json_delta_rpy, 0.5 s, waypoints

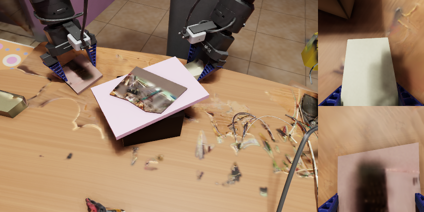R 260 -330 13, 20 28 -94, 80 -59 0, 93. L 193 3 21, 29 -37 -88, -79 -61 0, 62. Camera 722 -28 519, -60 -8 -79, -18 98 4

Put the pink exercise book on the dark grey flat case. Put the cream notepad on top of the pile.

{"right": {"position": {"x": 0.2, "y": 1.0, "z": 17.1}, "rotation": {"roll": -0.1, "pitch": -0.2, "yaw": 0.0}, "grip": 0.50}, "left": {"position": {"x": 1.6, "y": 2.3, "z": 17.1}, "rotation": {"roll": 0.1, "pitch": -0.1, "yaw": -0.3}, "grip": 0.21}}
